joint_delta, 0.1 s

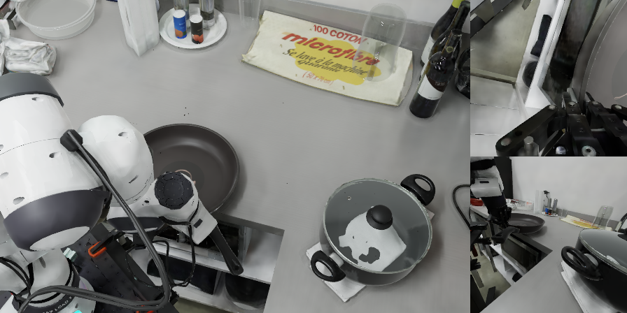R joints -95 19 77 -173 15 183 5, 328 -23 48, 20 27 -94, 60 73 33, 7. Camera 7 -547 1151, 40 43 -81, 73 -68 1

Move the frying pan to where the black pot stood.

R538521459509498524490494
